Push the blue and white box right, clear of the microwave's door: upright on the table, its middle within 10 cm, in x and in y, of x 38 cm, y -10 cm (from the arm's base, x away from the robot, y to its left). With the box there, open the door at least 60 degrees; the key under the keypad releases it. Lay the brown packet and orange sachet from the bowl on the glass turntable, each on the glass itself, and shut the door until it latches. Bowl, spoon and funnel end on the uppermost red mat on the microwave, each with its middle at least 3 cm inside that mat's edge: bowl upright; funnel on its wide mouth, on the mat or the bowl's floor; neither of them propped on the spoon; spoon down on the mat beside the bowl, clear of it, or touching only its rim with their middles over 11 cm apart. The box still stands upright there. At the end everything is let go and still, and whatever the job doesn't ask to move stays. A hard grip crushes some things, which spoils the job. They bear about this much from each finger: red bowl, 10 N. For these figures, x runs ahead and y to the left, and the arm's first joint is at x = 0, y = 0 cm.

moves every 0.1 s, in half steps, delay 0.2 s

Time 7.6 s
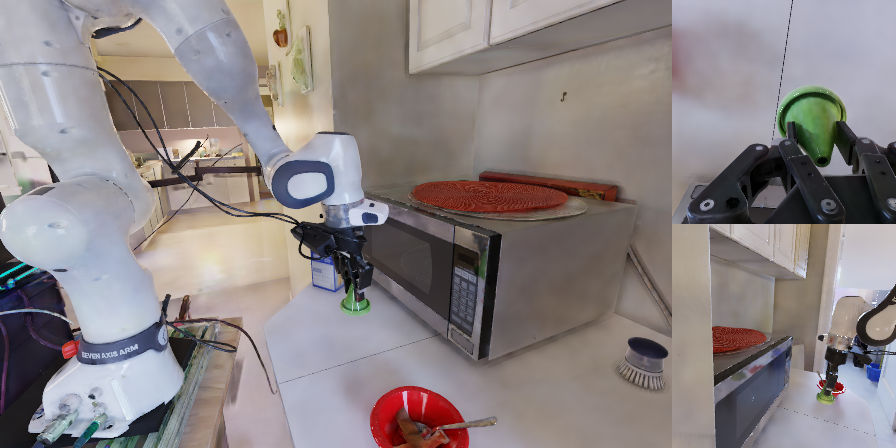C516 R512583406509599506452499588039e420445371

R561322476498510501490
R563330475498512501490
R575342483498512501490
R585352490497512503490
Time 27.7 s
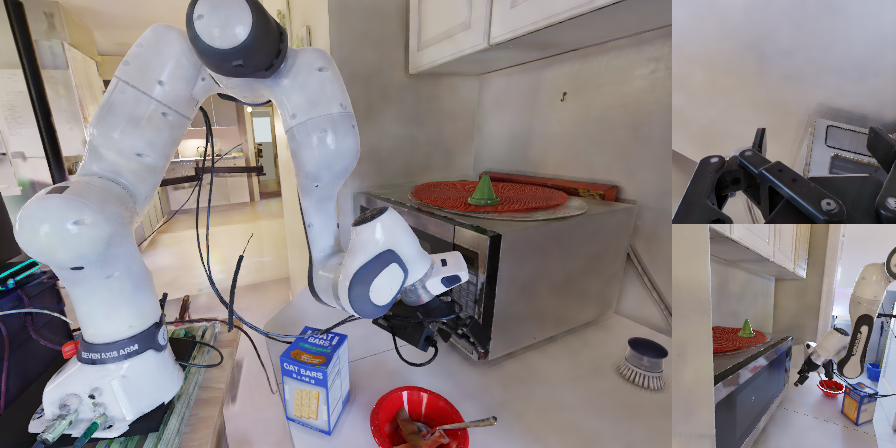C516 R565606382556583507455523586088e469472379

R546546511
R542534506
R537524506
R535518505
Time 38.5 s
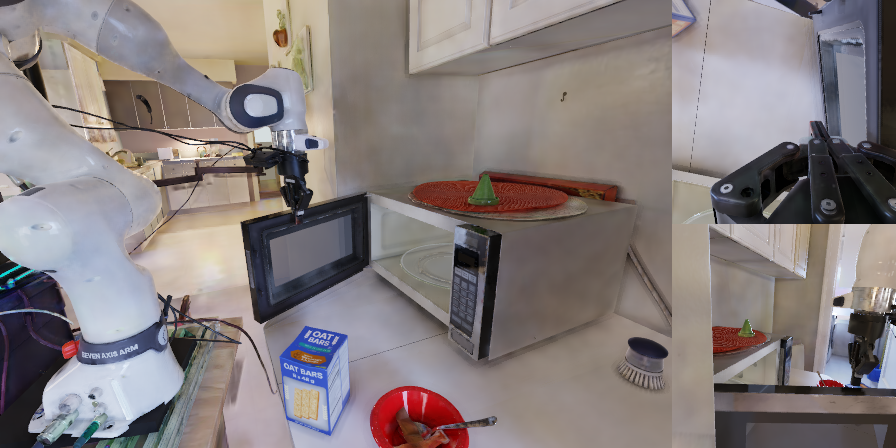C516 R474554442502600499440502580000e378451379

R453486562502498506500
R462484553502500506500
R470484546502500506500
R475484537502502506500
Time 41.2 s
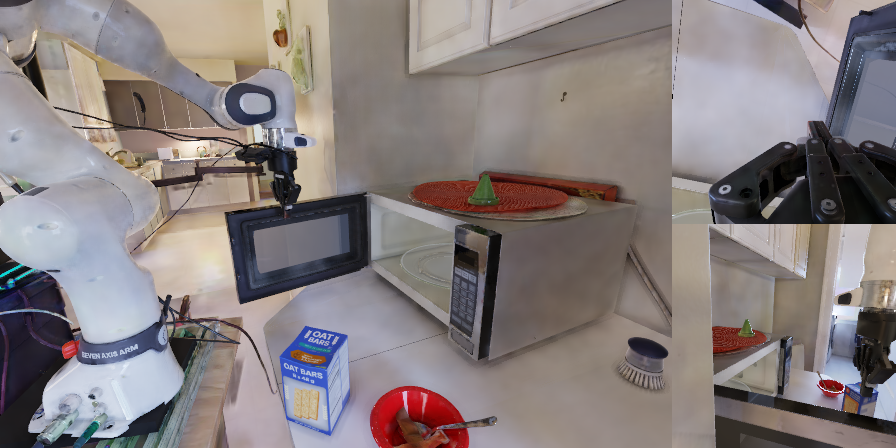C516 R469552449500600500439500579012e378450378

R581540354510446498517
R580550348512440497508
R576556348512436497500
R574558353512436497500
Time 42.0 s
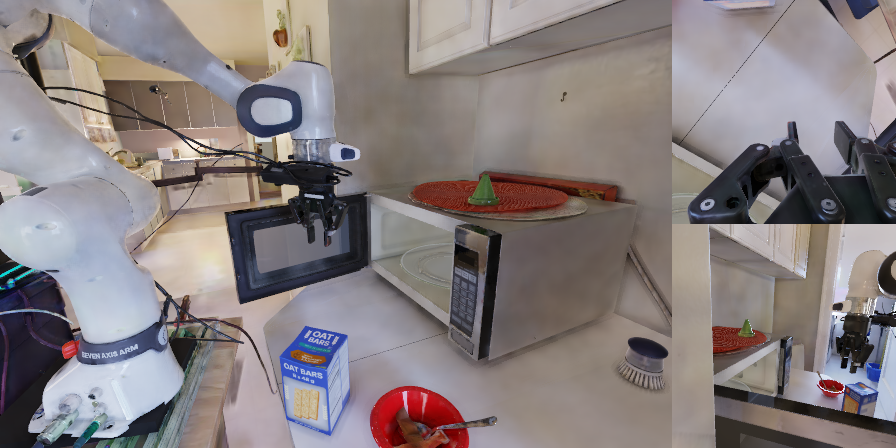C516 R493560407499599511408495539038e388447371

R576580363507450497500
R576582363507452497500
R581582365507456497500
R586584365508458499500
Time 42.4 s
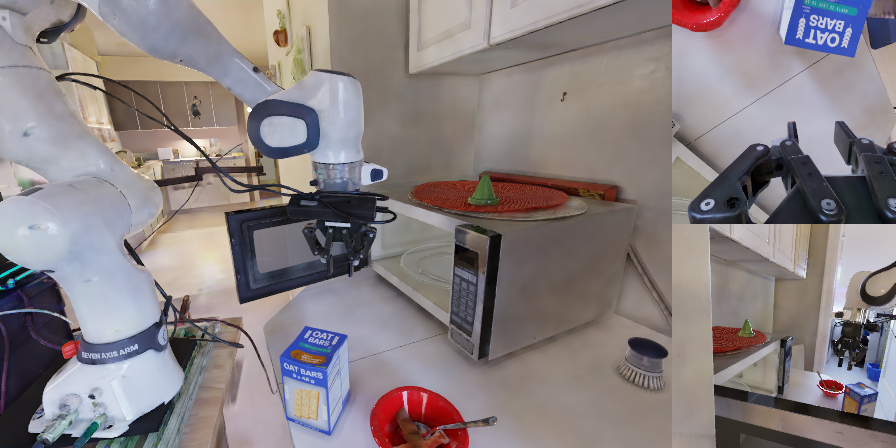C516 R504568384499599515401497516038e402444368

R588586364508458499500
R589588362506460498500
R586604380506464498500
R584620401506468498500
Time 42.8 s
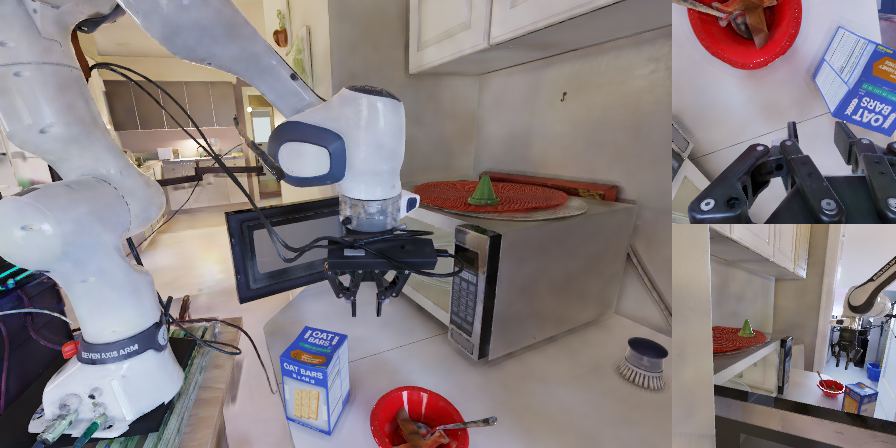C516 R515577363498598519400499496038e420445364

R568622447504478500500
R555620481504486500500
R537590504504492500500
R524558511504494498500
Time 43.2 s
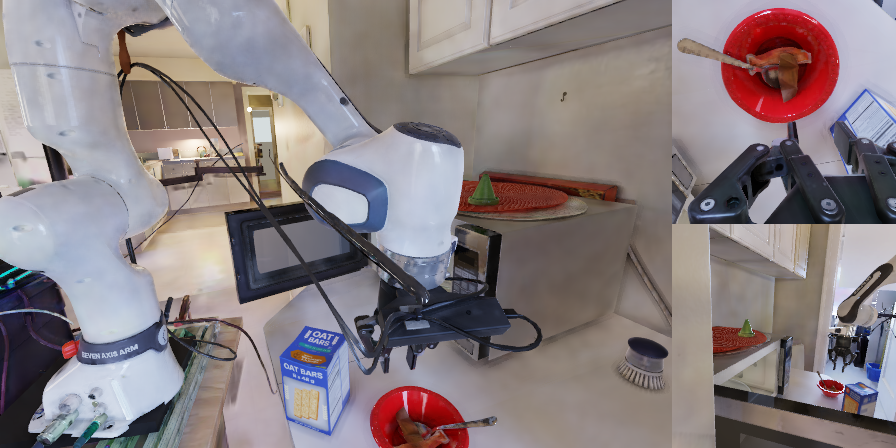C516 R524591349496598519401499484038e437449360

R516530513
R512514512
R507510512
R504510514
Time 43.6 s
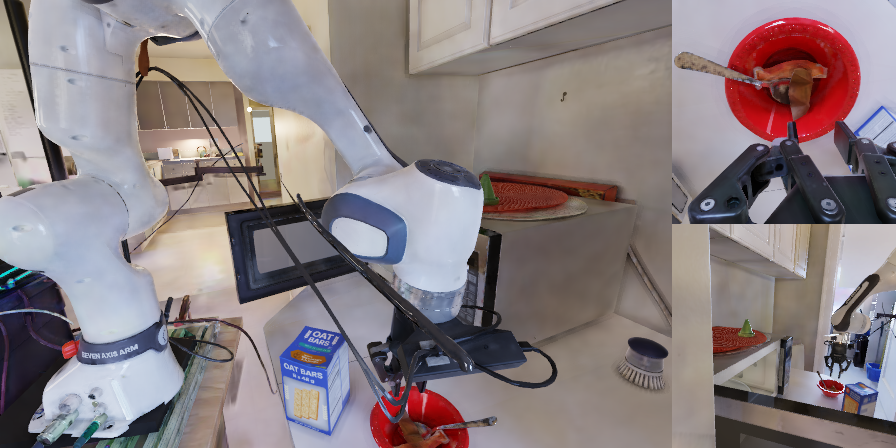C516 R526597349495598519402499482038e446453359

R500512511
R499512507
R497510503
R496506502
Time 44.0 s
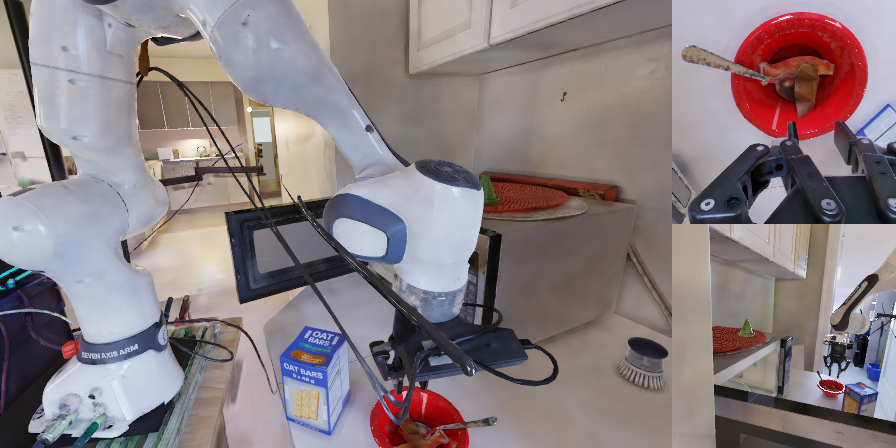C516 R527598351496598520402500482038e446453359

hold
hold
hold
hold
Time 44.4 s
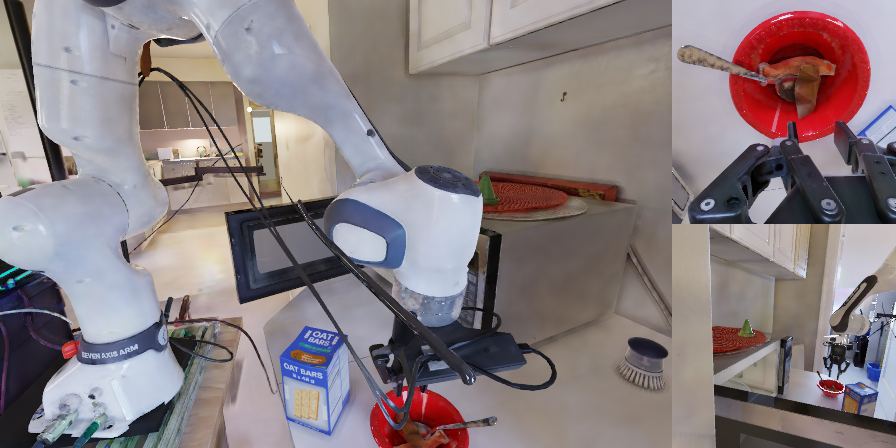C516 R527599351496598520402500482038e447453359

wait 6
R498520496
R499546494
R499574492
R502596490
R503598492
R506592493
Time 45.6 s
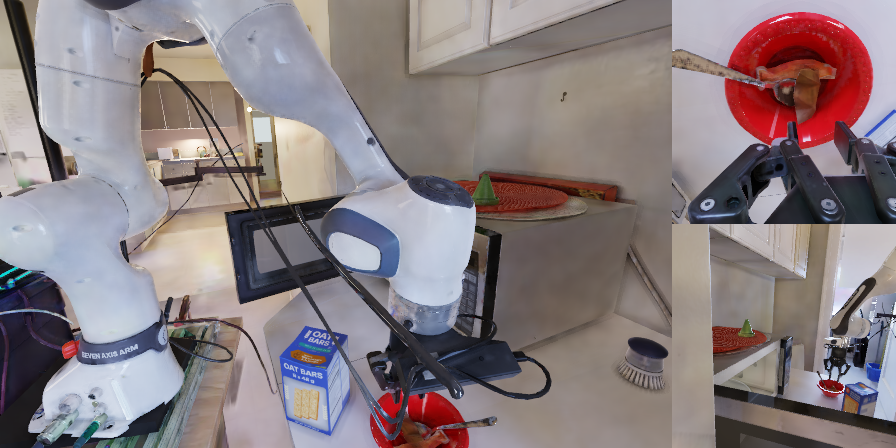C516 R526606351497598520402501482038e451456359

R511576495
R516564497
R518542497
R518528497
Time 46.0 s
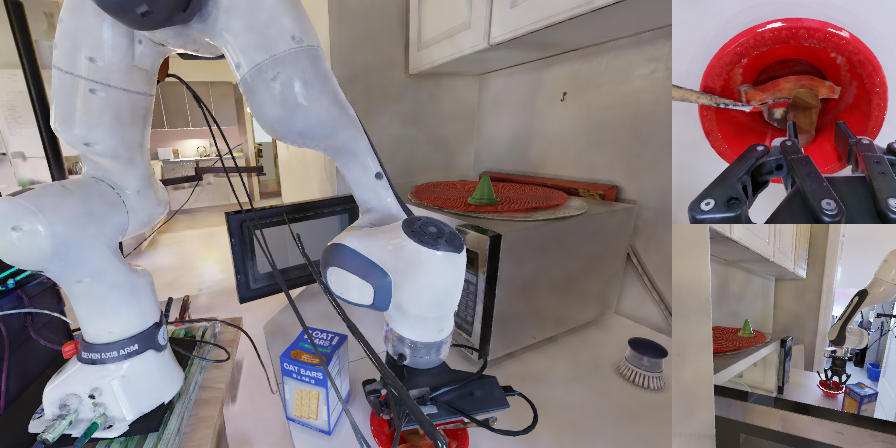C516 R524616350496598519402500482038e457460358

R516518497
R515512496
R514512496
R514512496
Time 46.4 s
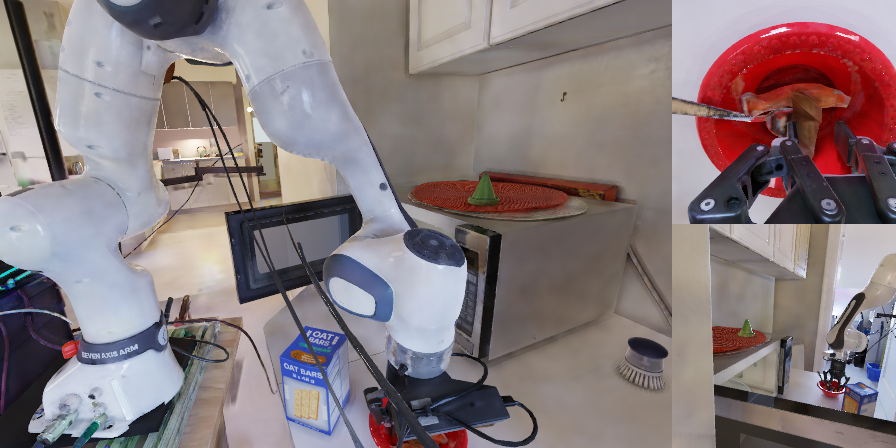C516 R525618350497598519402500482038e460462357

R512512497503500501462
R508510499503500501462
R504506500503500501465
R501502502501500502475
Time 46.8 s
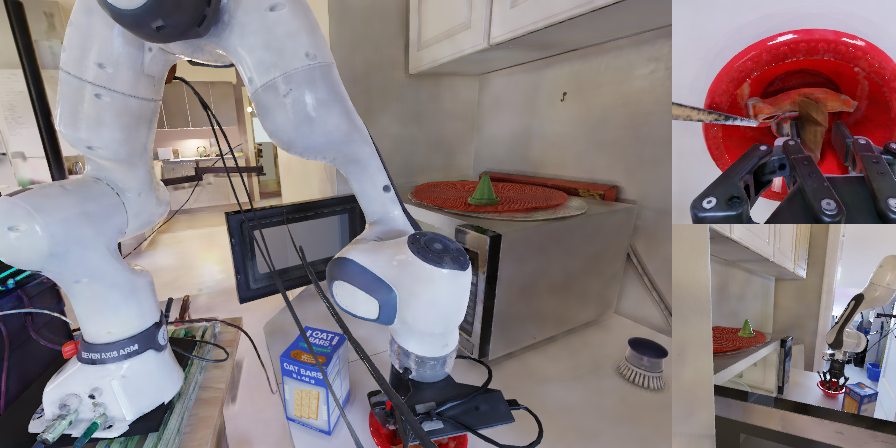C516 R526619350497598520402501482025e461463356

R496500502501500502483
R494500502501500502483
R494500502501500502483
R494498502
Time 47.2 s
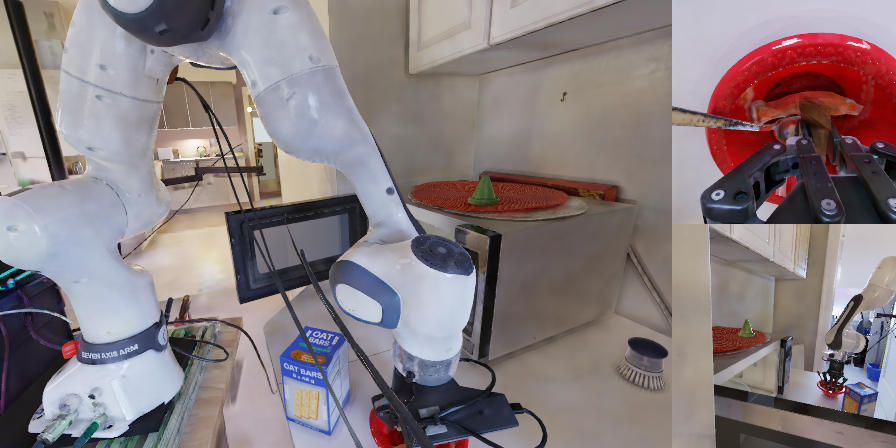C516 R527619350497598520402501482017e461463356

R496498502
hold
hold
R497474499
R497450497
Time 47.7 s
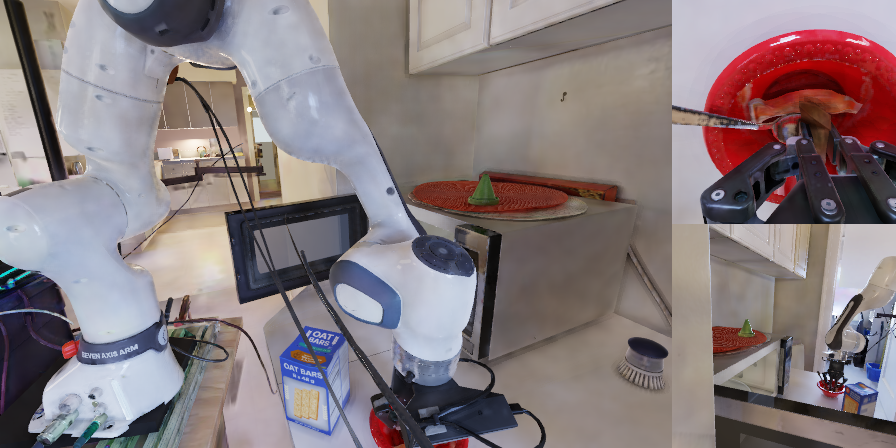C516 R527620350496598521402500482017e461463356

R488404492
R479364487
R470354487
R460362489
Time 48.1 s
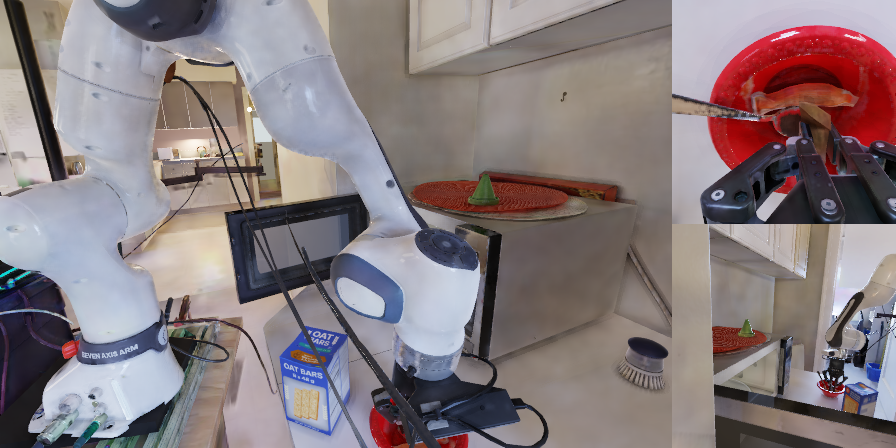C516 R527613350496597523402500481017e456460356

R460404493
R463444496494502501490
R471476497494502502490
R477492497494502502490
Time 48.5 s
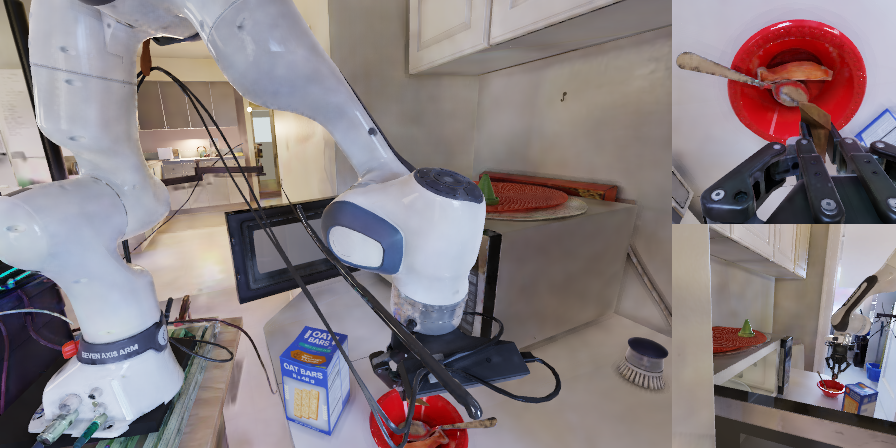C516 R525597349497597523402502481017e446453358

R481496497494502502490
R485494496494502502490
R489492496494502501490
R495490498
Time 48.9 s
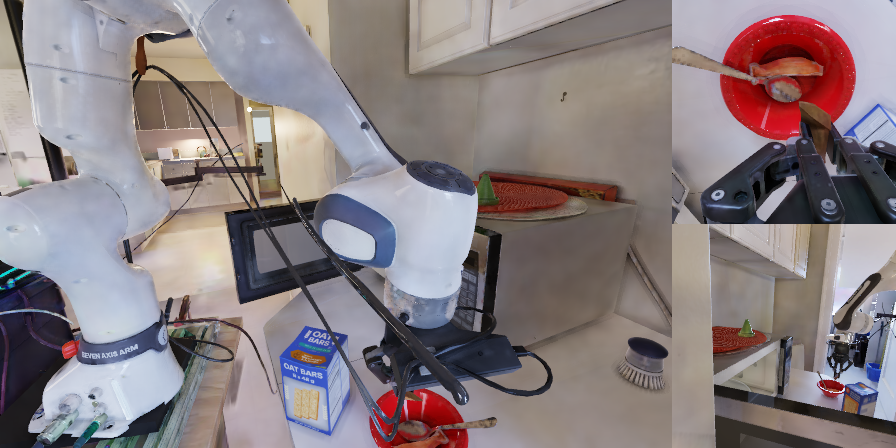C516 R523597349496597522402500482017e443452358

R497490499
R500494500
hold
hold
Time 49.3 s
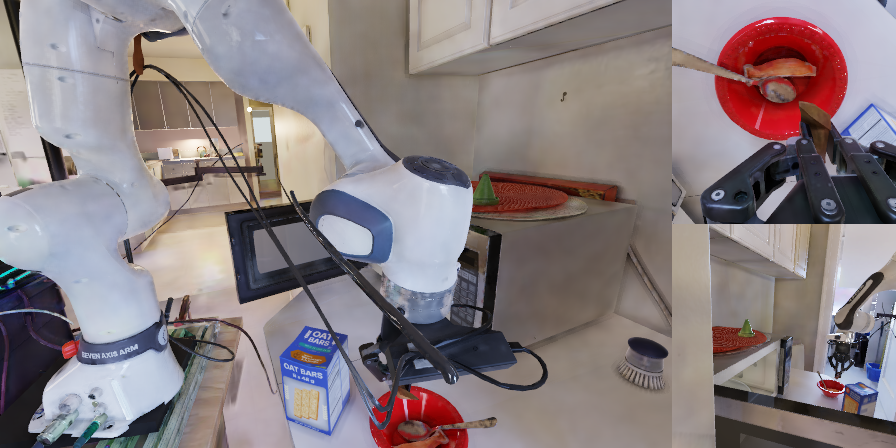C516 R522595349496598521402499482017e442451358

R504504498
R504504498
R504504498
R502504499
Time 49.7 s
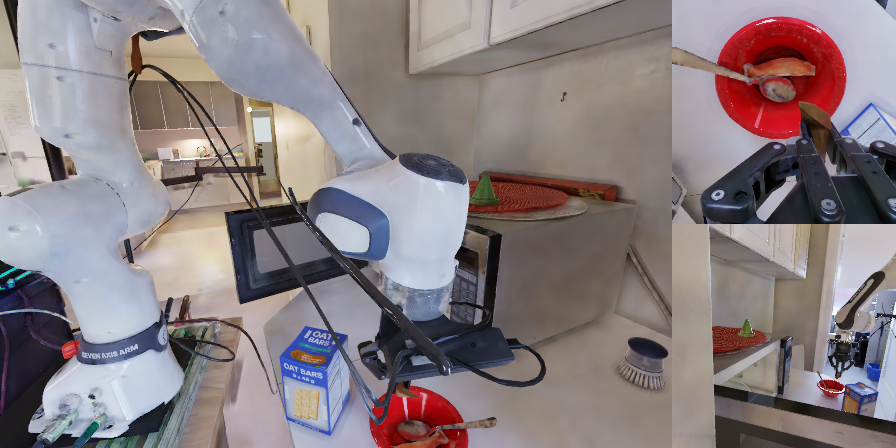C516 R522595348496598520402500482017e441451359

R502504499
R502504499
R502504499
R505498522501516502490
R508492544502534504490
R514482577503558507490
R515472605503576507490
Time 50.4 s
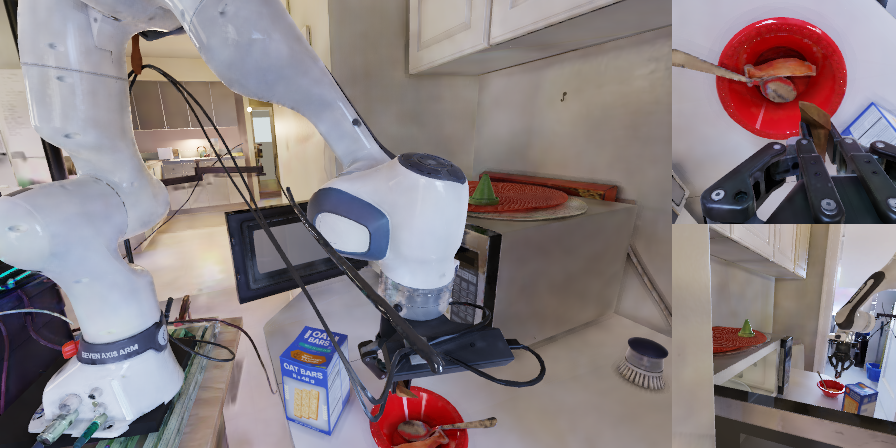C516 R523595350497598520401499489017e441450360

R516462624505588507490
R514456629505594507490
R512454630507596506490
R511454626508598508490
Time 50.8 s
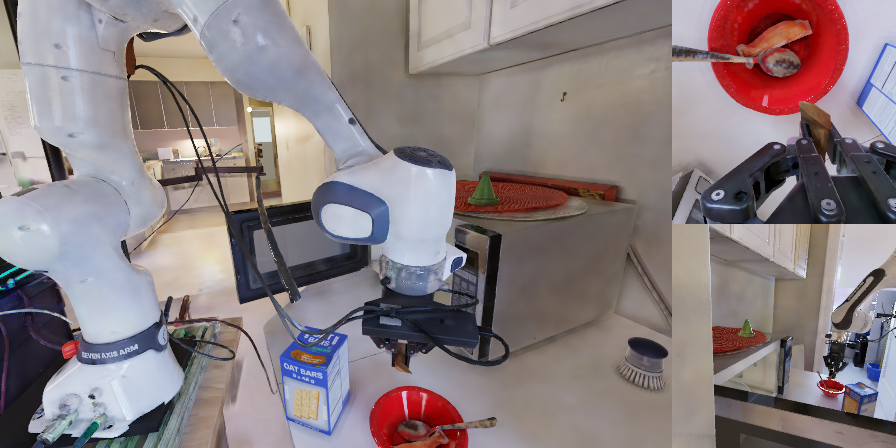C516 R526593365500598520404494528017e439450363

R510456631509598507490
R510458635511600506490
R510464650514598503490
R509468664517596499490
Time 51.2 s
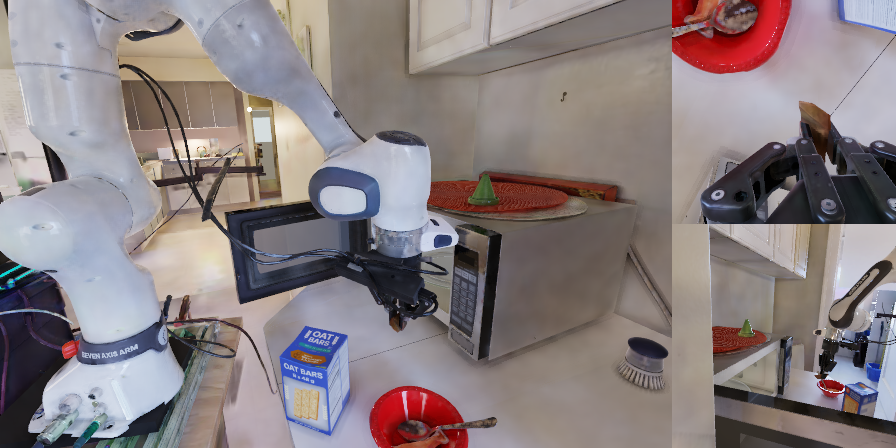C516 R529587385506598520429491570017e436448368

R510476674520586496490
R509484679522576491490
R509496679526560484490
R510510676526550480490
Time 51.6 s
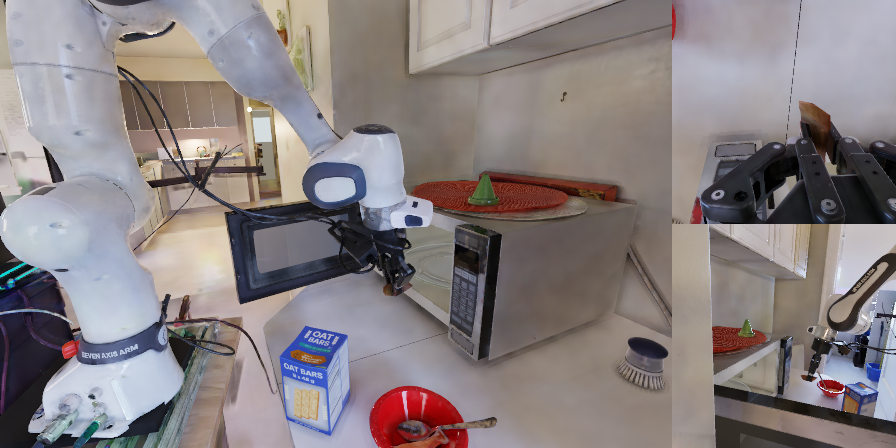C516 R532583411519596521466486593017e434448373

R512524674527538477490
R514534675526532476490
R527540674526526474490
R544542673526524474490
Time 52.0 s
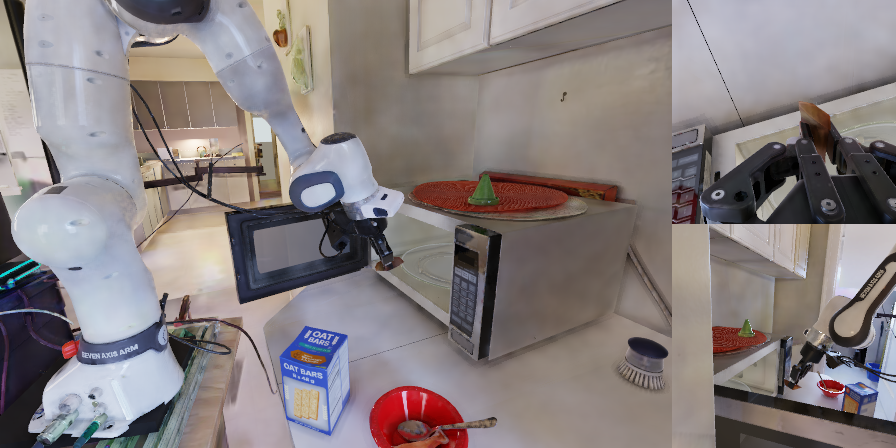C516 R532582438537588528482477596017e439452382

R574548657525520476490
R601554639521516478490
R630560614518512481490
R649562597516510482490
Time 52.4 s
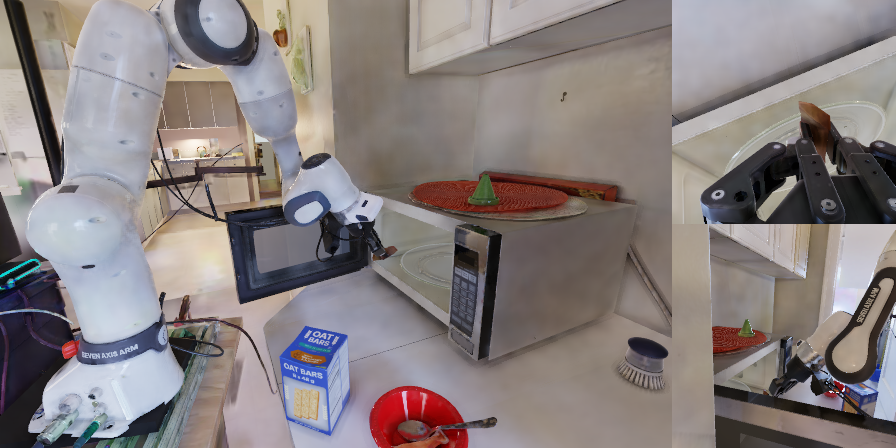C516 R536585462552578535485468594017e451461393

R642562578513506486490
R629564567509504490490
R603560552506504493490
R583554545
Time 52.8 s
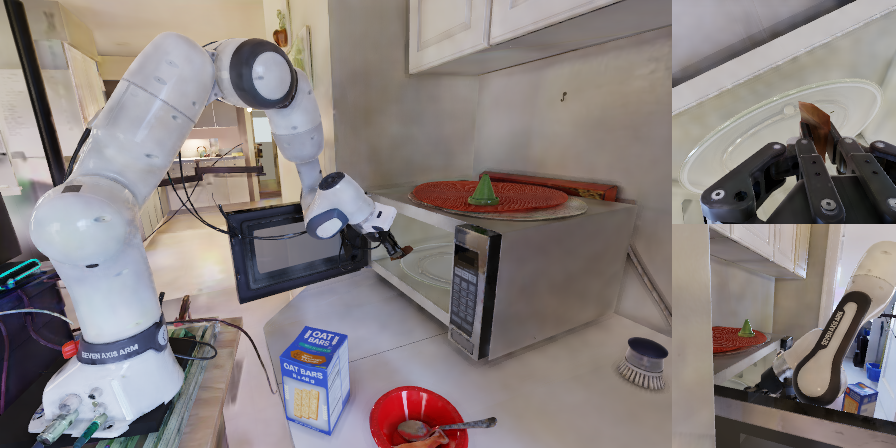C516 R554592475559571538485463592017e462475402

R554538534
R535526522
R523518512
R518512505
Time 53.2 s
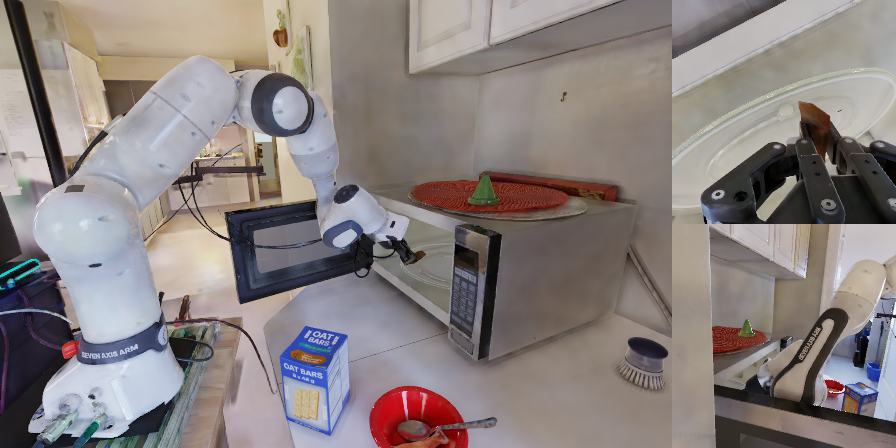C516 R562598480561569538486461591017e467485406

R513510501
R513512499
R509512501
R506512499
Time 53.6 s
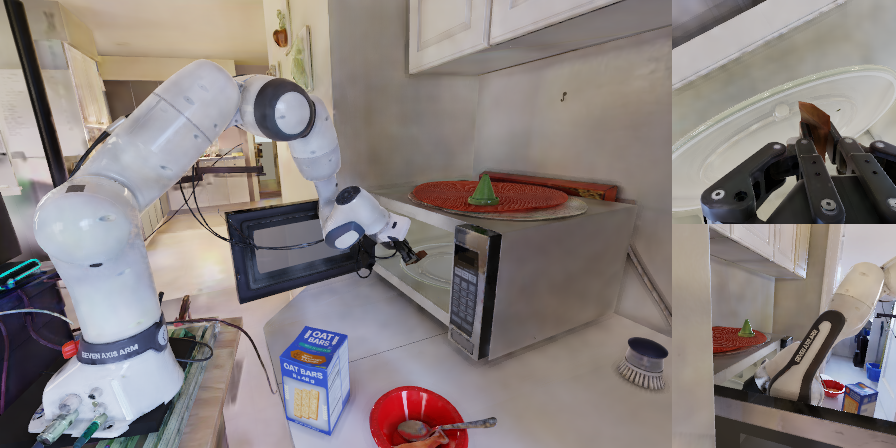C516 R563598480562569538486461591017e468486406

R503508501
hold
hold
hold
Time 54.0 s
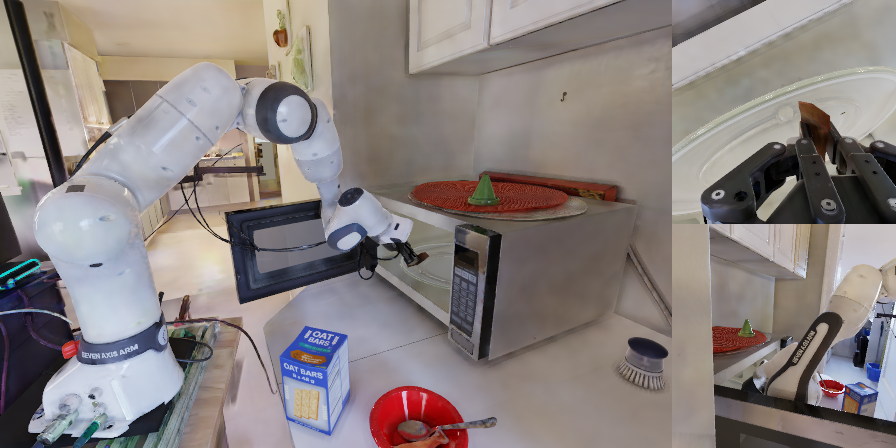C516 R564599480561569538485462591017e468487407

hold
R497498497
R497498499
R497498499
R497496499
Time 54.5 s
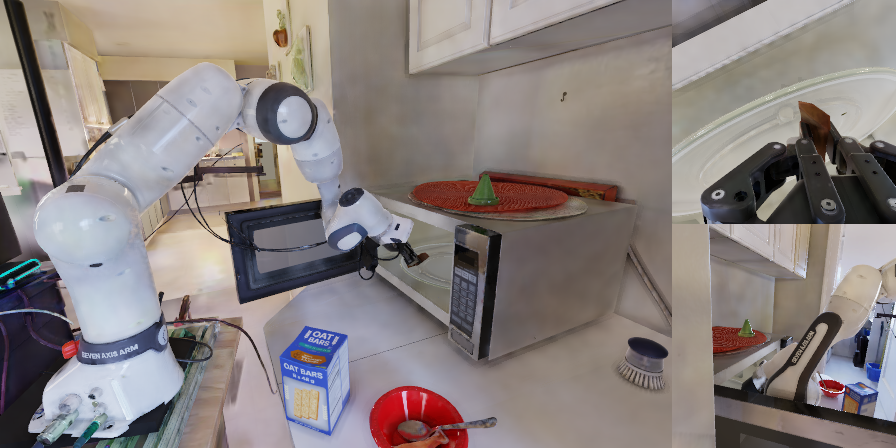C516 R564600480561569538486462591017e469487407

R498496501
R498496501
R498496501500500500527
R498496501500500500527
